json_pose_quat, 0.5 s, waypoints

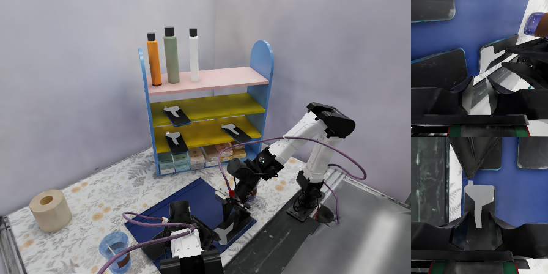R 136 10 43, -2 75 -67, 100 1 -1, 38. L 124 101 40, 16 -66 -73, 2 -74 67, 26. Camera -201 457 750, 60 -59 -54, -70 -71 0
{"right": {"position": [0.136, 0.010, 0.043], "rotation": [0.294, -0.643, -0.648, -0.284], "gripper": 0.038}, "left": {"position": [0.124, 0.101, 0.040], "rotation": [0.358, 0.930, 0.037, 0.072], "gripper": 0.026}}

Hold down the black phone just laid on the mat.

{"right": {"position": [0.136, 0.013, 0.026], "rotation": [0.286, -0.650, -0.644, -0.285], "gripper": 0.039}, "left": {"position": [0.122, 0.096, 0.036], "rotation": [0.354, 0.932, 0.029, 0.074], "gripper": 0.025}}
